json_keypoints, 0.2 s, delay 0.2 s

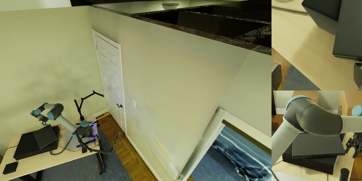R 550 -260 13, -60 23 -76, 68 65 -34, 85. Camera -422 1311 1686, -20 -75 -63, -97 26 0
{"arm": {"points": [622.8, -288.2, 104.9, 514.8, -294.3, 31.1, 586.1, -226.2, -4.5]}}

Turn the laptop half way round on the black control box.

{"arm": {"points": [599.8, -277.7, 108.5, 491.5, -278.3, 34.8, 566.4, -213.9, -0.9]}}
